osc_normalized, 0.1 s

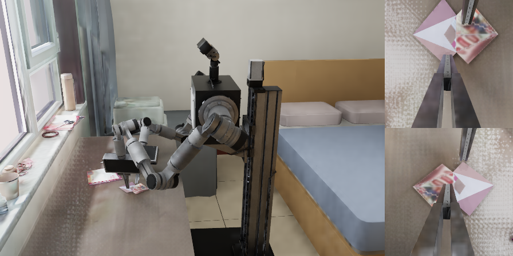R 435 -12 31, 13 69 -71, 99 -17 2, 0. L 471 46 39, -6 -27 -96, -99 17 1, 0. Base. Camera 261 1519 850, -5 -94 -34, -100 6 0

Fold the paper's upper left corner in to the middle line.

[0.012, -0.003, 0.001, -0.001, 0.004, -0.006, 1.00, -0.007, 0.024, 0.000, 0.032, -0.007, 0.000, 1.00, 0.000, 0.000, 0.000]
